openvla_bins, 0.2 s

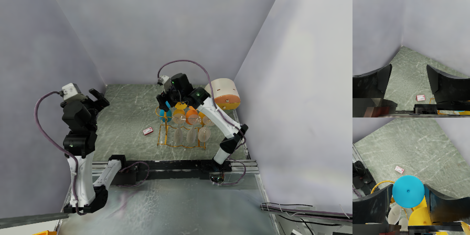R -66 -87 776, -72 -7 69, 51 -73 46, 75. L -387 -87 635, -39 -76 52, 90 -44 2, 87. Camera 961, 4 -52 -85

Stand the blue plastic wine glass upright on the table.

129 120 128 130 128 131 176 139 122 138 130 159 124 255
